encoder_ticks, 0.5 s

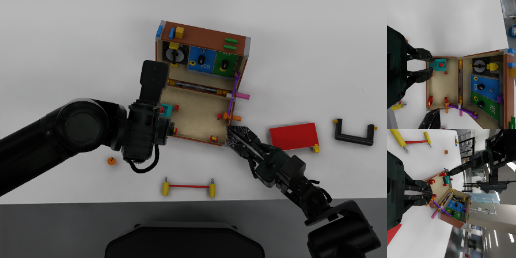R joints 8 -33 21 -98 -18 -1 21, 444 -103 36, 67 67 -32, 71 -71 2, 0. L joints -63 33 -79 -92 129 39 70, 452 74 48, 24 -4 -97, -17 -99 0, 20. Camera 303 -1 843, 17 -1 -98, 2 -100 2
2138,1677,2284,937,1844,2042,2288,0,1332,2428,1149,1002,3516,2491,2845,20

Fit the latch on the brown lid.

2139,1676,2289,942,1844,2055,2287,0,1322,2459,1168,941,3569,2487,2897,21
